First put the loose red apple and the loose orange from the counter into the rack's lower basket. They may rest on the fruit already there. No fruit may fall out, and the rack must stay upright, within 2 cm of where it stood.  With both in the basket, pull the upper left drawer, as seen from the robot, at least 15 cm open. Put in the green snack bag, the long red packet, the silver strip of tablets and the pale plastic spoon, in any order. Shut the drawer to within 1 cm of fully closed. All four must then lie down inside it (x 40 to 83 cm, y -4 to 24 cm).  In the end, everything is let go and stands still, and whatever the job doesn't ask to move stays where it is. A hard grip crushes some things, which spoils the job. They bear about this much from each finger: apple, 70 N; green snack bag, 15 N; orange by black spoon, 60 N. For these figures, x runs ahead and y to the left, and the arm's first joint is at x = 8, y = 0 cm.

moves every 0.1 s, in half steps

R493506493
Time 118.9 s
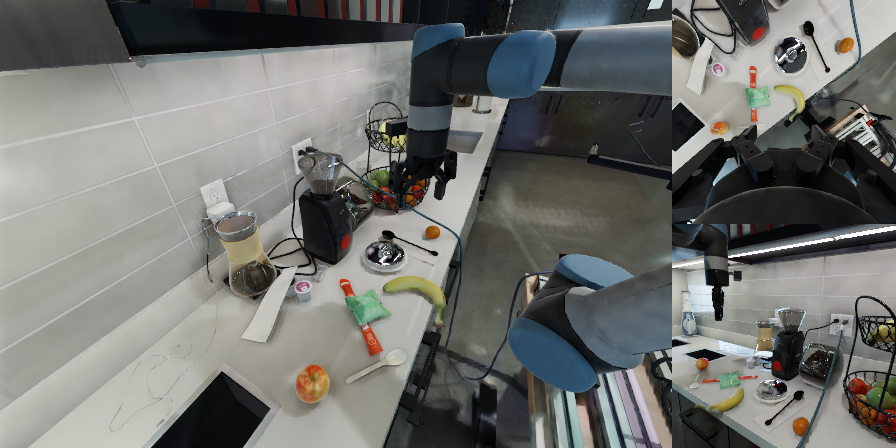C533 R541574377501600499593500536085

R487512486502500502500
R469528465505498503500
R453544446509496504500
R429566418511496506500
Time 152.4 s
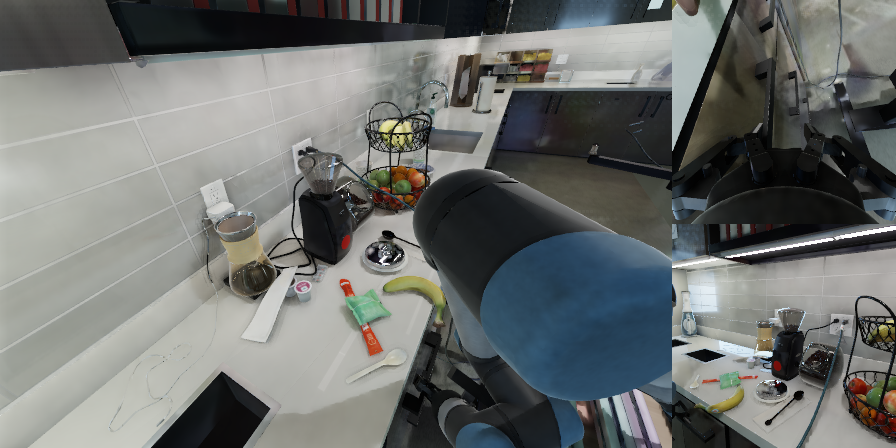C533 R552686335501575566579540454062

R605496441488500482500
R603498443488500482500
R598502448491502483500
R564486453494502489500
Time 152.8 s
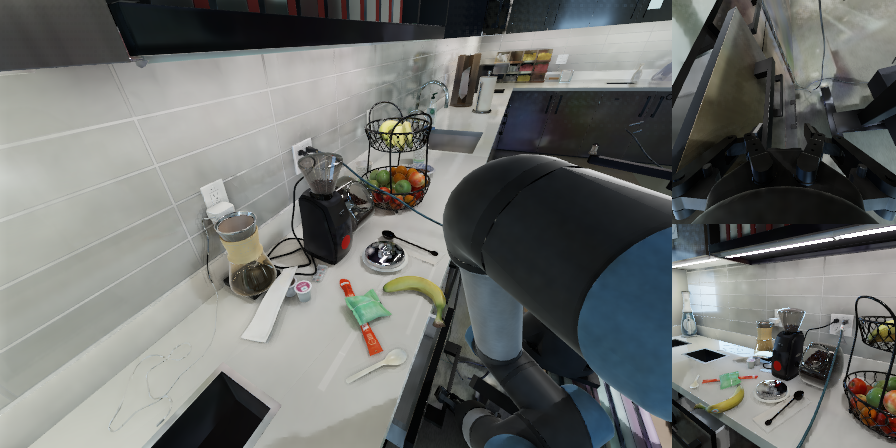C533 R564686329506577563582532452062

R532470457495502493500
R499434462495500495500
R477404464493500495500
R467372468489498496492
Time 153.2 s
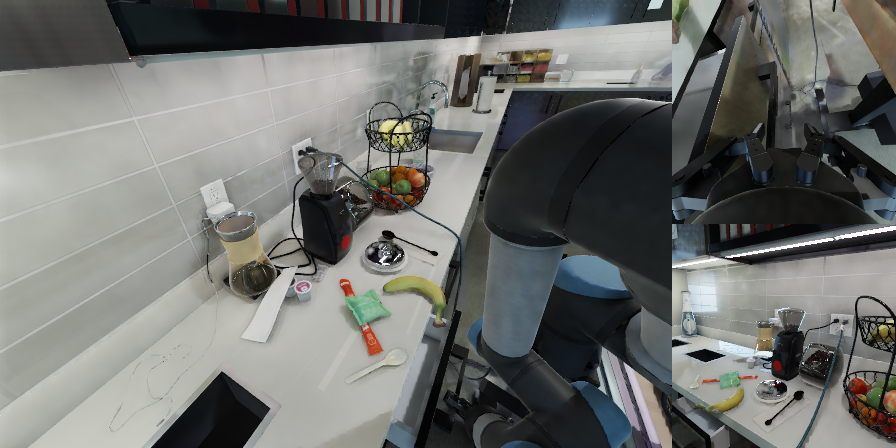C533 R565680324509578561583529452062

R464352472487498496492
R449364490484498493490
R436382508484498491490
R424418527485498487494
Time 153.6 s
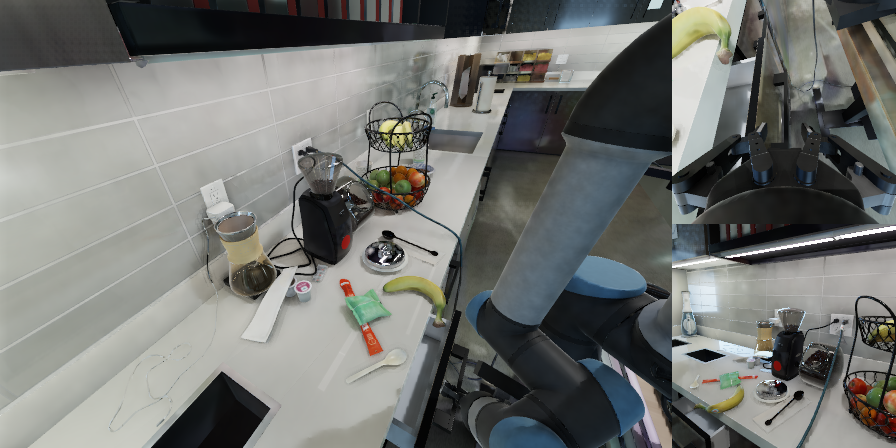C533 R560664322510582557584524451054

R414448541485500485500
R424470539489500484500
R437484535489500488500
R458490524494500491500
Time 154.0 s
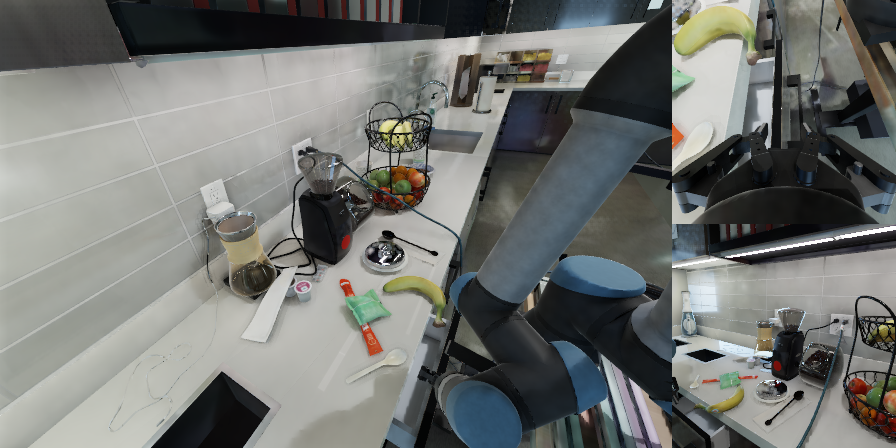C533 R551659327515583553585516450052

R474494515495500495500
R485496507
R491498504
R494498501
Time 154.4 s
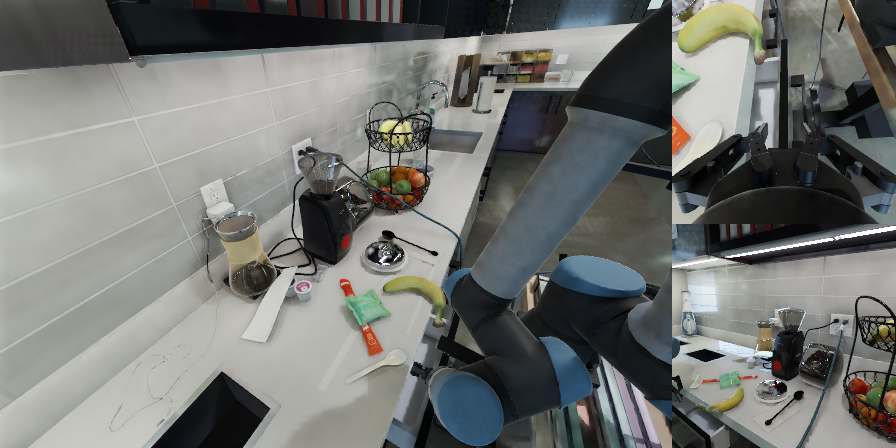C533 R549659328517584552586514450052

R496498501
hold
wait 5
R504512497
R506524497
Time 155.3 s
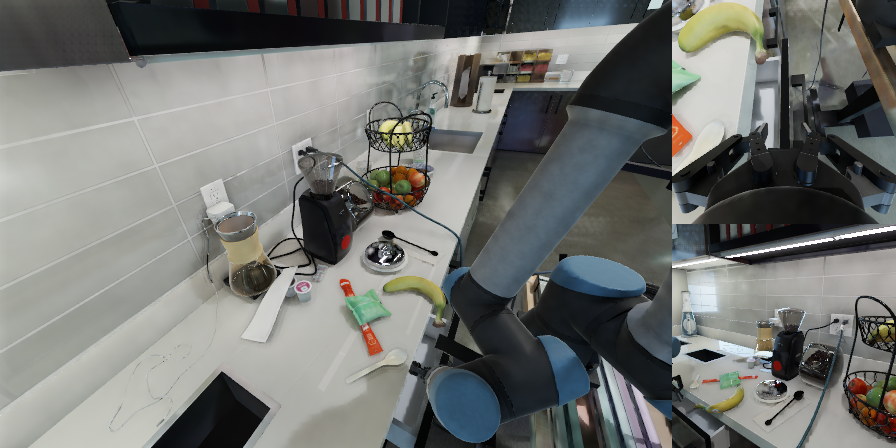C533 R548659328517584551585514450052

R506544497499500496500
R507560497497500494500
R515554493497500493500
R522540488497500494500
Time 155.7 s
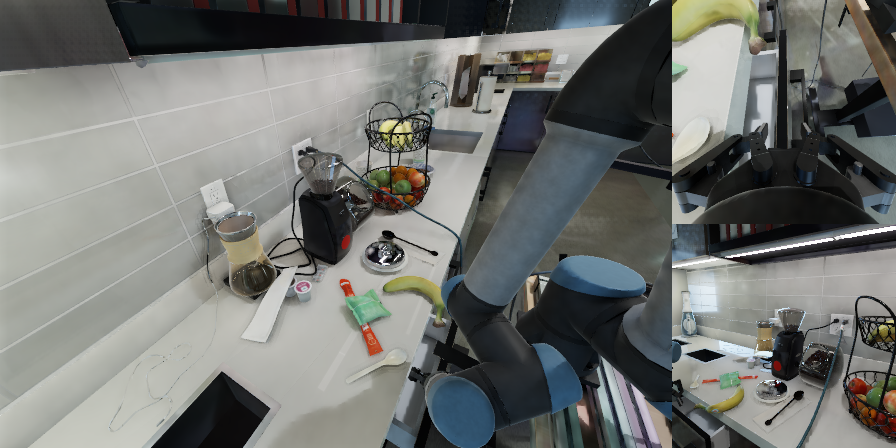C533 R549664327518584551586512450052

R528526484497500494500
R533514483
R552506472494500489493
R570500460490500482493
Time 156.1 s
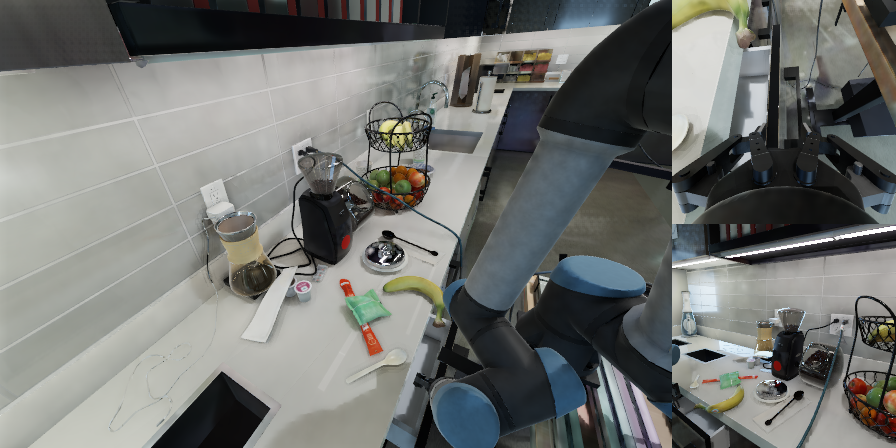C533 R552666325520585549586509449053

R595494445484500472484
R615490433481500465484
R621488430481500463482
R619488430481500463486
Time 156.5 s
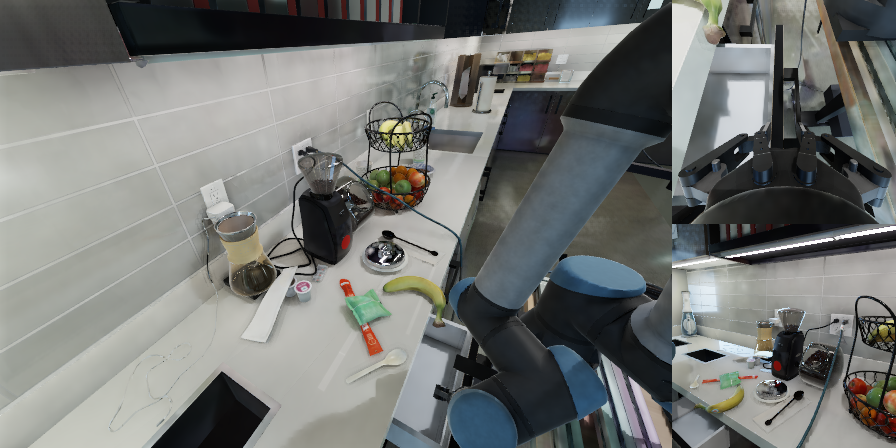C533 R564666318531585543586495449039

R599490444484500470488
R579492456487500476493
R553496471491500483495
R533498483494500491500
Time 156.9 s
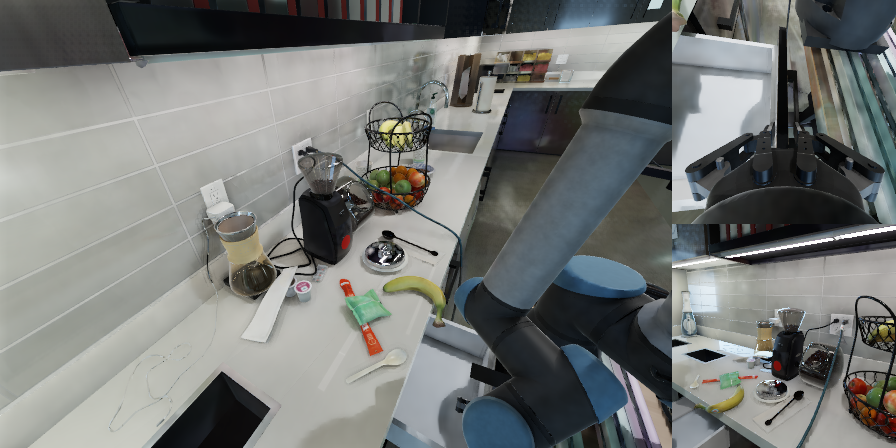C533 R574664312539584538585483450030

R521500492497500494500
R511500496
R508500498
R508500498
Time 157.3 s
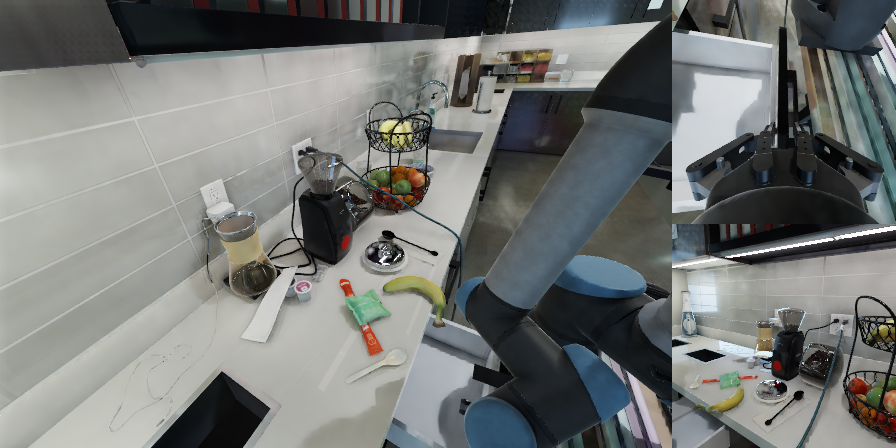C533 R575664311541584537584481450029

R506500499
R504500499
hold
hold
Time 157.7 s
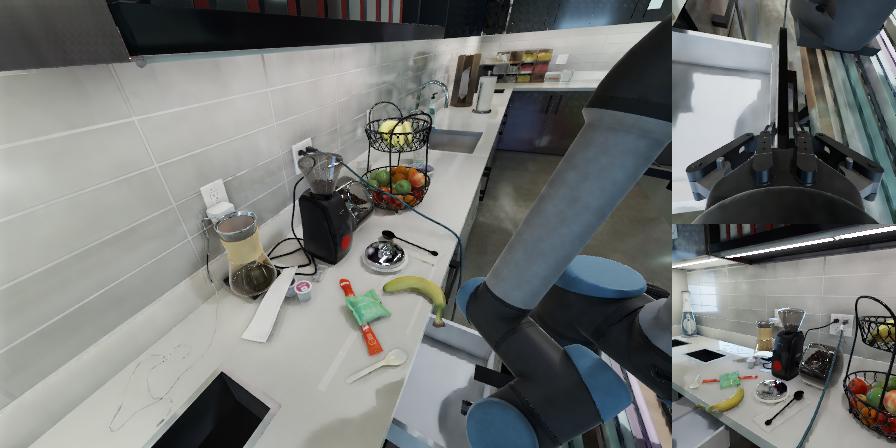C533 R576664311541583537584481450029

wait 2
R498490502
R498478502
R494446503
R493416503
R462402526495506505500
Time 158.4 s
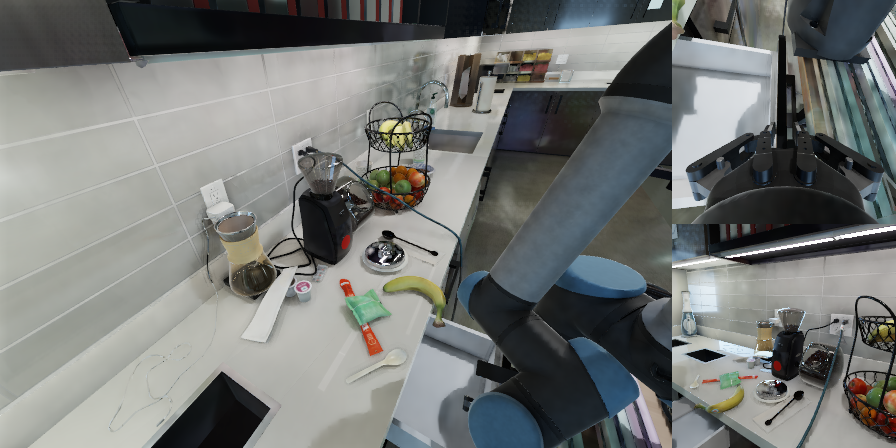C533 R576659312541583537584481450029

R432396550489512508500
R402390572484518513500
R383382590481524516500
R369380603477530519500
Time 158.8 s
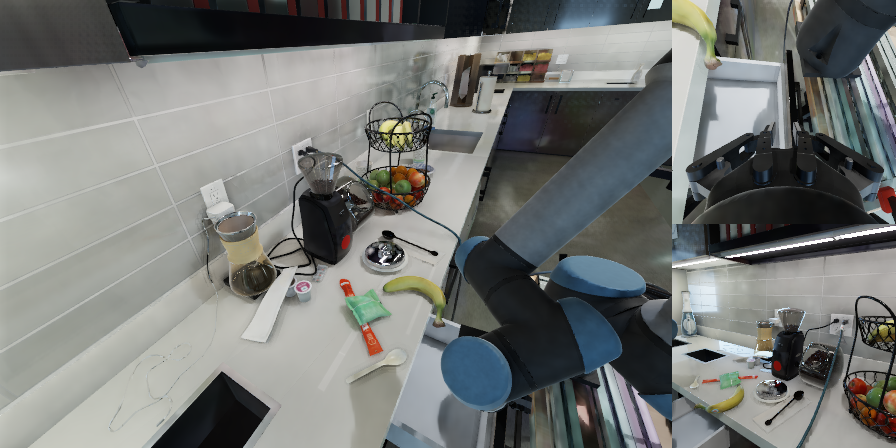C533 R566646318540587530582481446029

R361380615475534519500
R356398630469542518514
R354416640463548519514
R355446655457554519530
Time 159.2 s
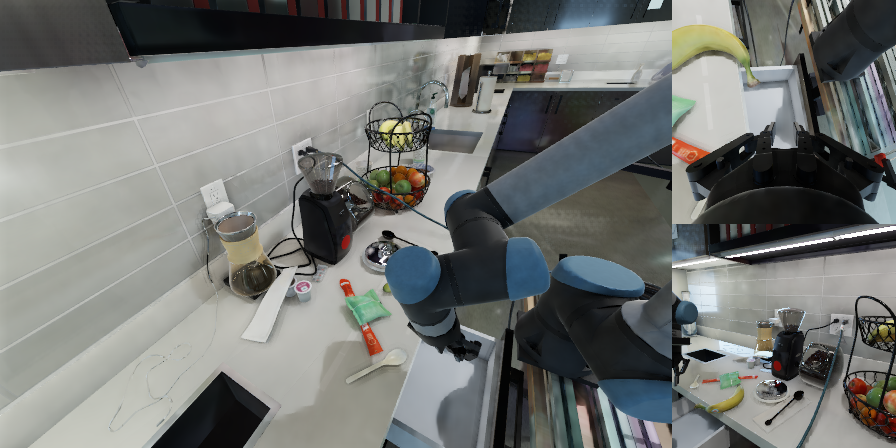C533 R549634332537592512573478435032

R357472664453560519530
R360490670449564518540
R361500676447568519533
R368512668452562515534
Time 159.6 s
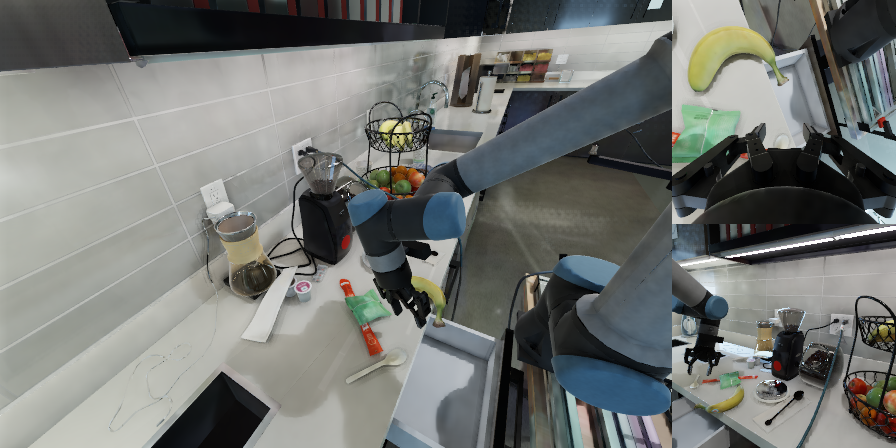C533 R532632351530594483556468424063

R372520661458554514526
R390530637469538510519
R404538616481526506509
R427536587489514504505
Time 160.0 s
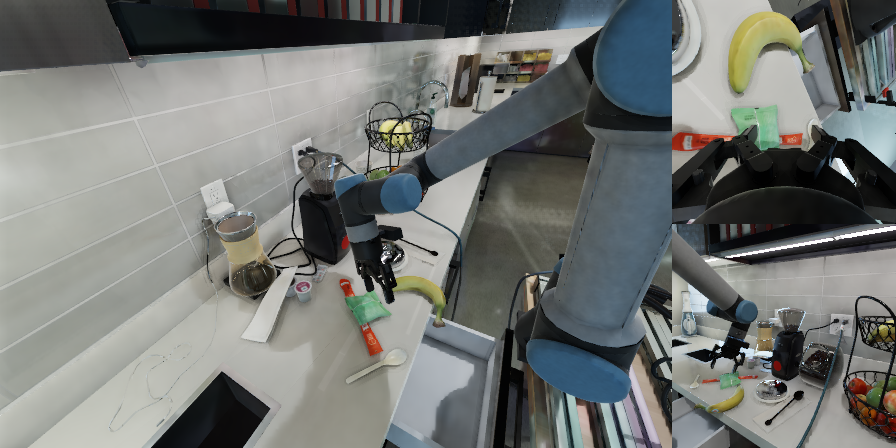C533 R519635368521591465544459420085

R447532565494508503500
R466522543
R479514529
R487508519
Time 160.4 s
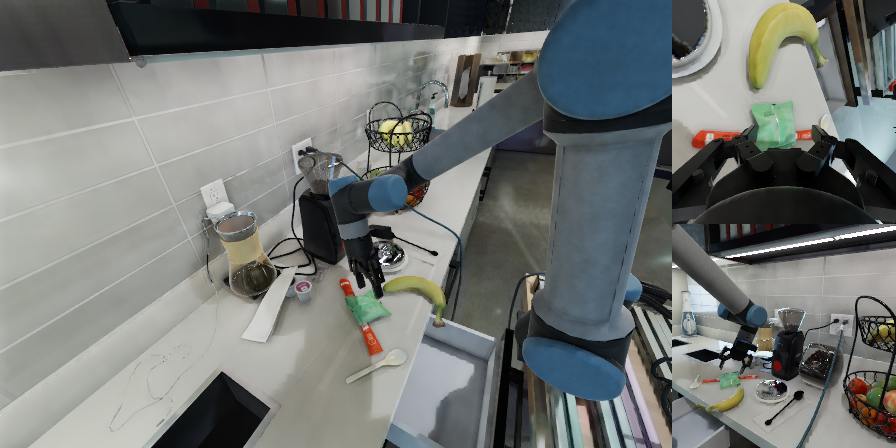C533 R514638373520591462542458420085

R492504512
R496502509
R497500505
hold
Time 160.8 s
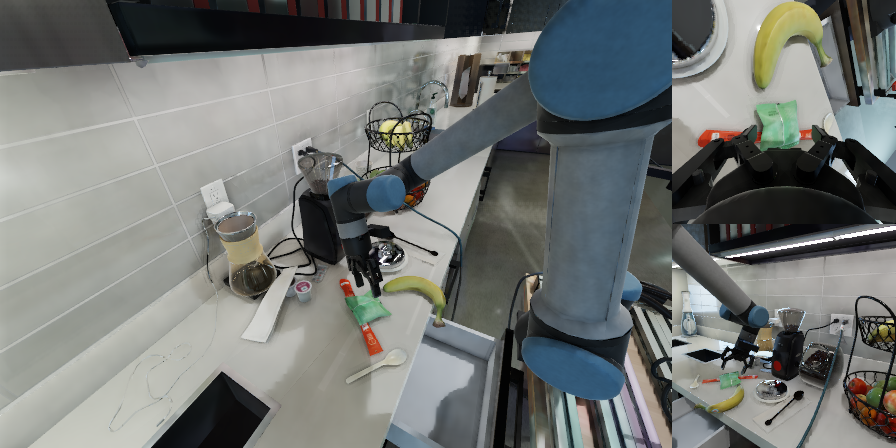C533 R513638375519591463542458420085

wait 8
R504510497
R506520497
R507540497
R510556498
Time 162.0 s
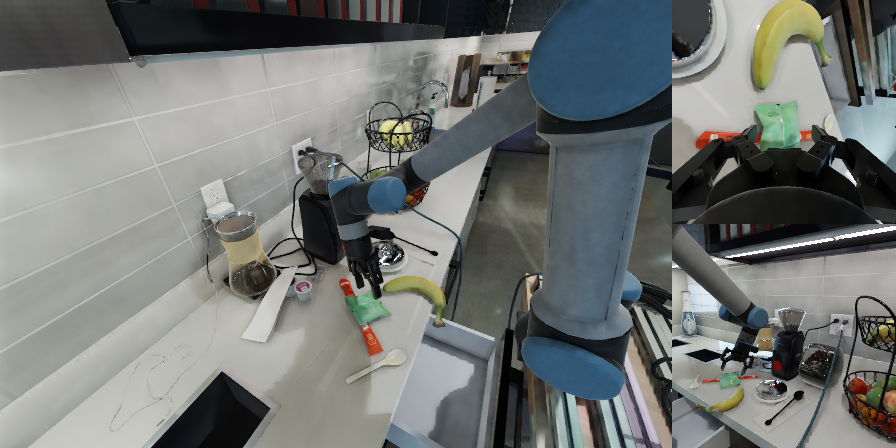C533 R514640374519591463542458420085

R508556498
R508552500
R504544501
R504538501
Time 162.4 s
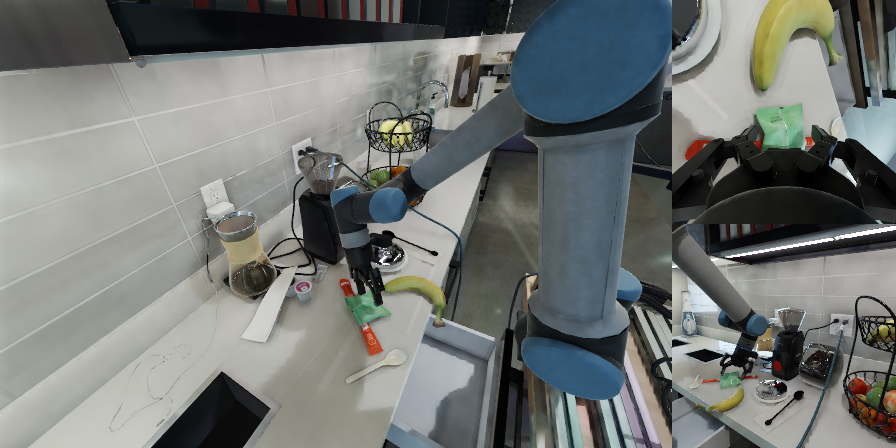C533 R514646374519591463542458420085

R507534495502500500500
R510532488506500501500
R514534479511500504500
R517536472513500506500
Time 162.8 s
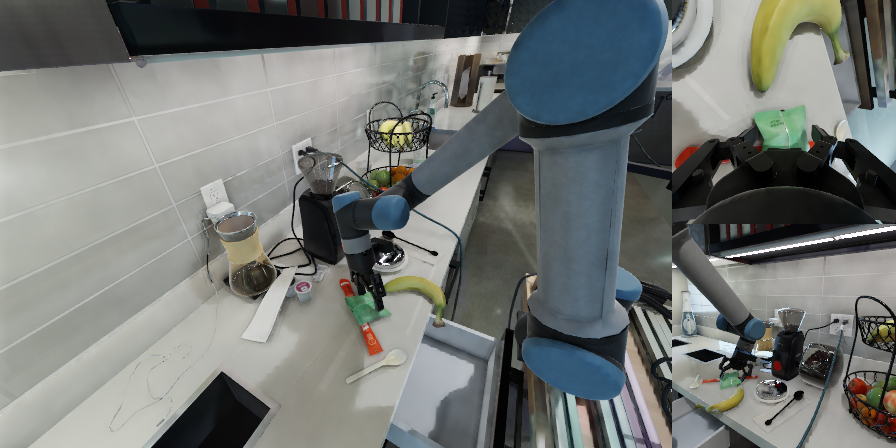C533 R515650373518592465543460419085

R515532475516500507500
R512528479516500509500
R506524489523500512500
R502520498527500513500
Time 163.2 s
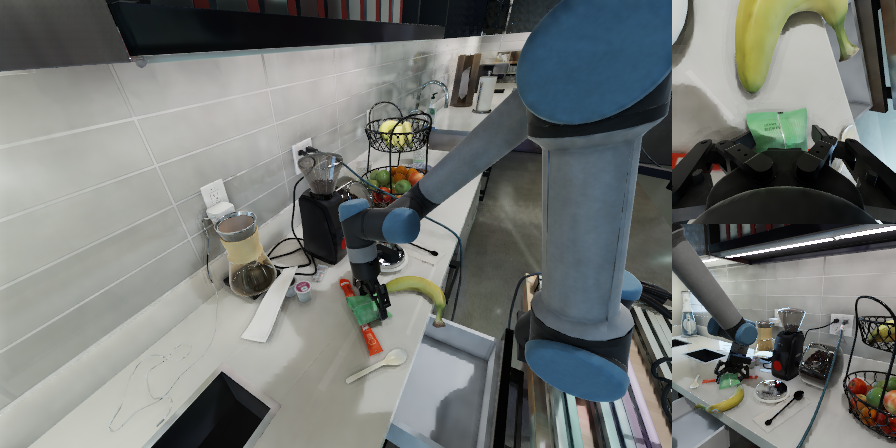C533 R517653370515595471544468416085

R499516504532500516500
R496512509534500518500
R496504509534500518500
R496498509534500518500
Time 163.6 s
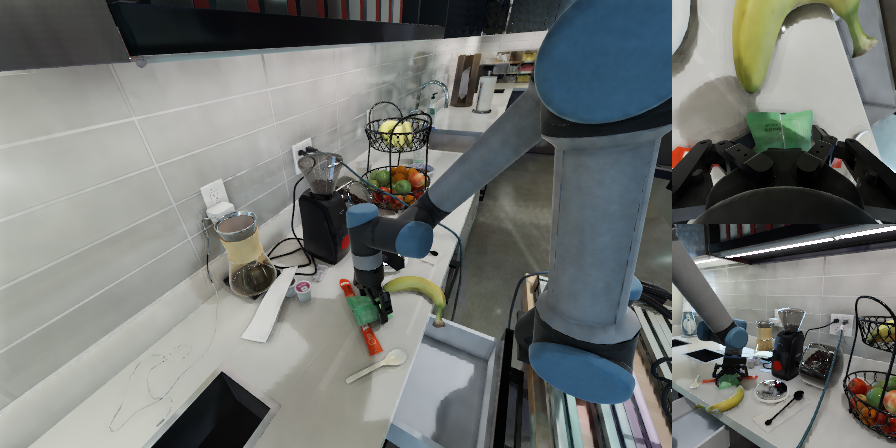C533 R517655371508598485546482413085

R495494507529500515500
R497492507525500513500
R497480505518500509500
R499468504514500508500
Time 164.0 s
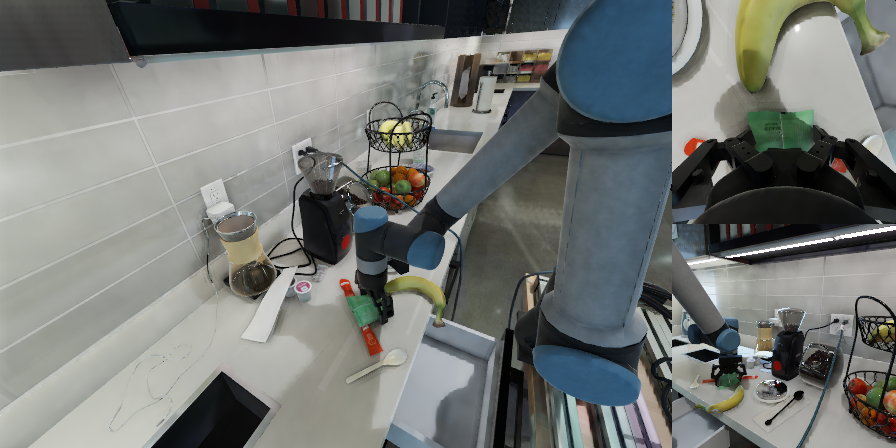C533 R516653371503600495546494411085

R499448504509500506500
R498430502509500504500
R498432502507500503500
R498440502
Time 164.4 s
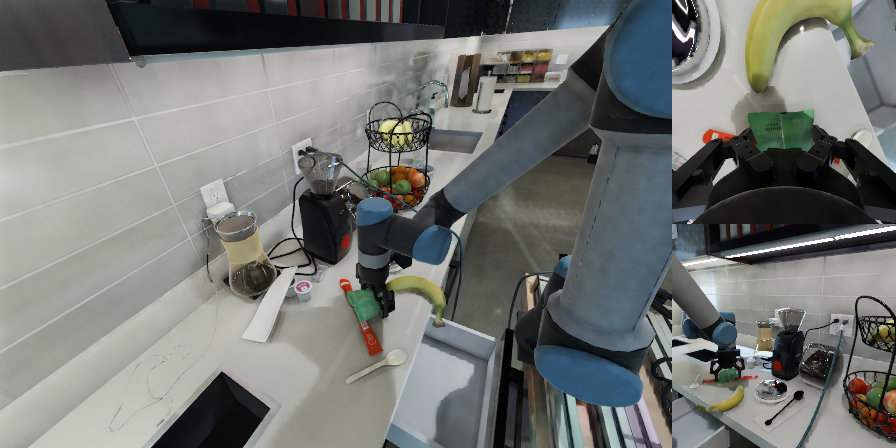C533 R516647371501600499546498411085

R498458502
R498474502
R498486502
R498492502
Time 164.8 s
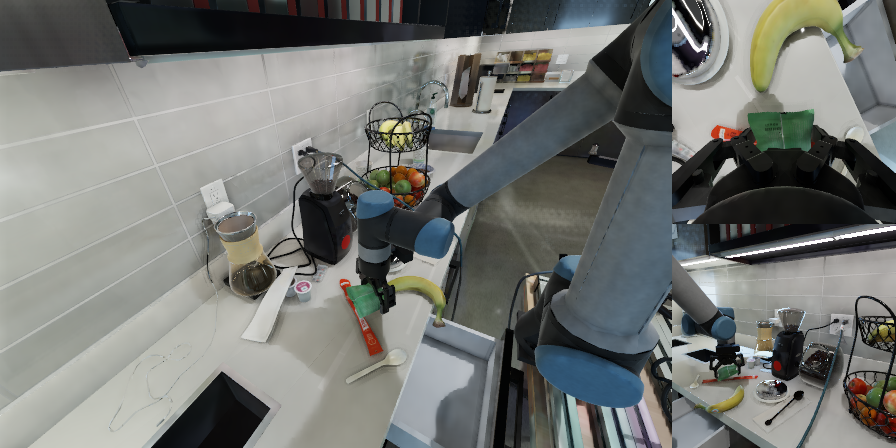C533 R516643371501600500546499411085

R496496503
hold
hold
hold
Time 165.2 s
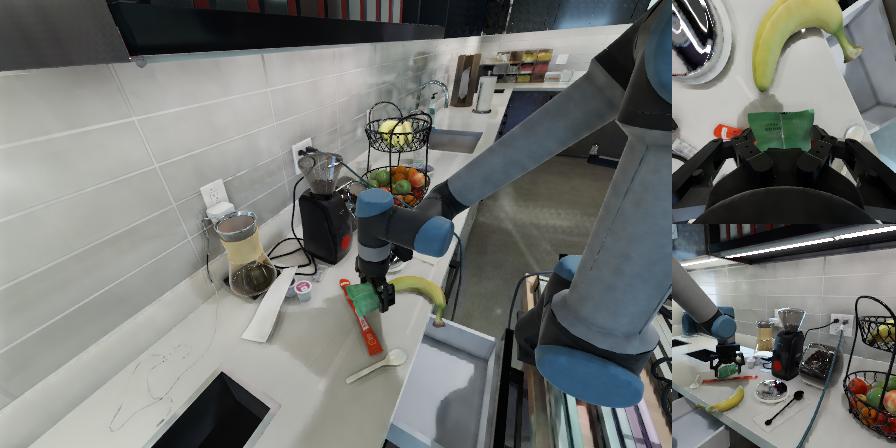C533 R516642372501600500546500411085

hold
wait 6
R508498490502490500500
R515498481502480498500
R532492455504452491500
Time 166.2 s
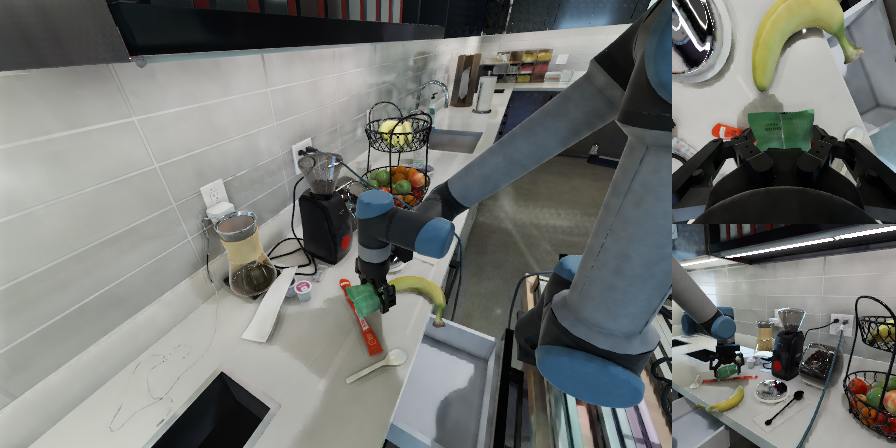C533 R517642371501600500549500413085

R548488432508428486500
R570482401510394478500
R588478377511366473500
R601478358510346467500
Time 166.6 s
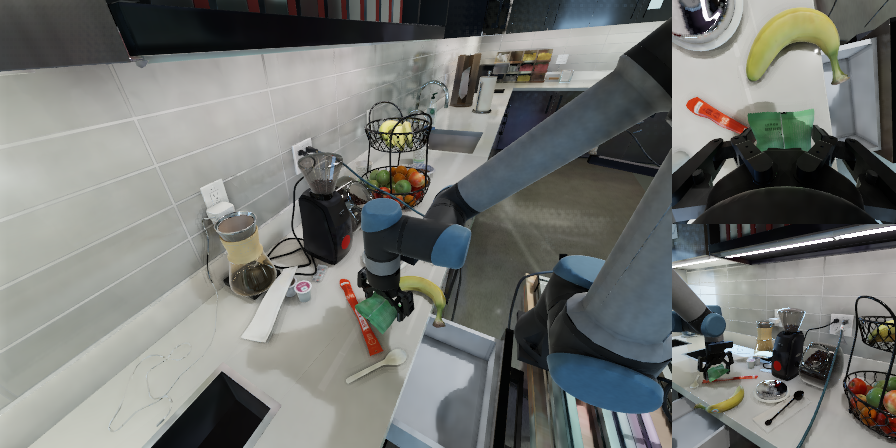C533 R524641360508600506579497439085

R609478348509334462500
R614482343506330456500
R618486341503328451500
R617492339500330447500
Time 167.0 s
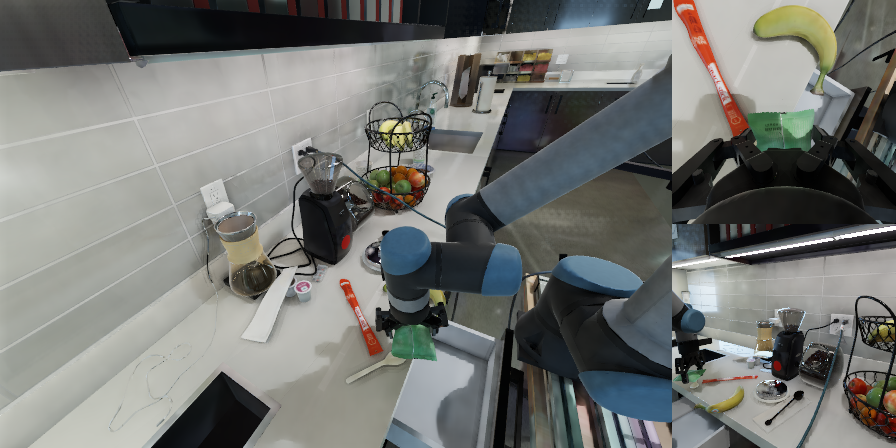C533 R537639341517597517598482504085

R619496338499334443500
R611540366498350447500
R602582395499366451500
R580632448501398463500
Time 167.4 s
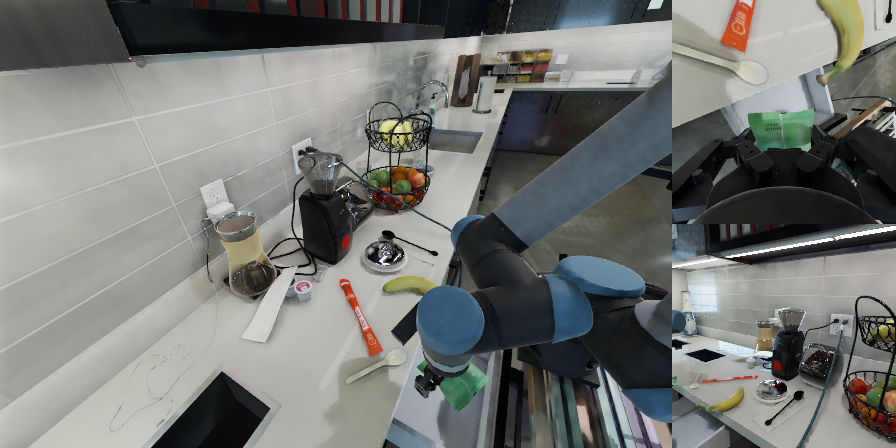C533 R550643324523593530571463561085

R559670491503422473500
R544684516501448484500
R536686528497466493500
R532676530492480500500
